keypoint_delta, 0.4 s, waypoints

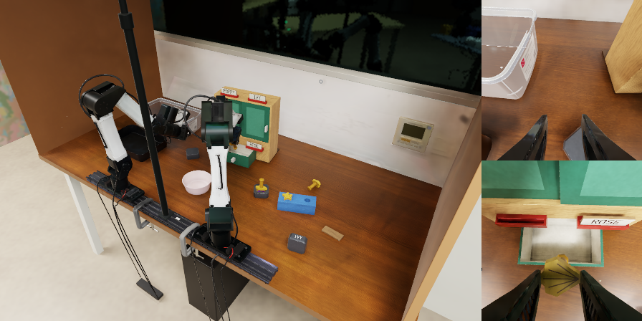R -38 764 1241, 24 82 52, 91 0 -42, 40. L -255 792 1361, 37 55 75, 89 0 -45, 34. Camera 901, 0 57 82, 100 1 0

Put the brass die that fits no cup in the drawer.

R505495511540490494468491527 L500500500504500498496500502
